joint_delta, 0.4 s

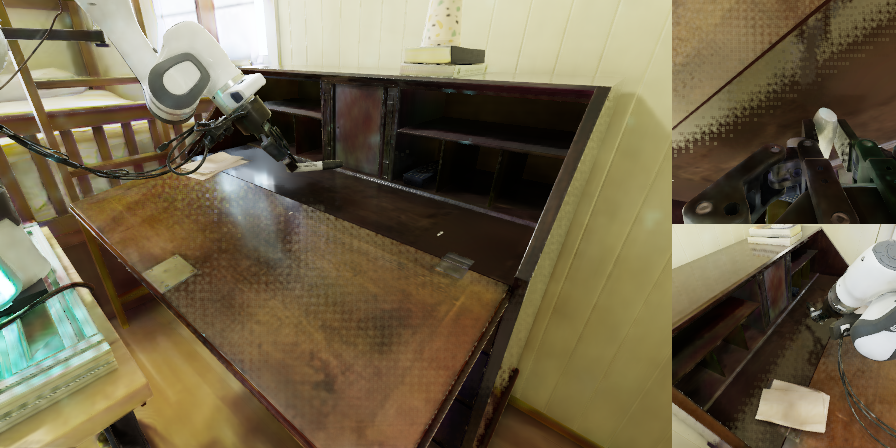R joints 65 34 -56 -146 28 188 35, 546 -70 58, 43 -41 -81, 69 72 1, 16. Camera 60 -665 299, 65 60 -47, 68 -73 0

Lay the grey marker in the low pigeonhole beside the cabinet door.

R372418629483341619419484
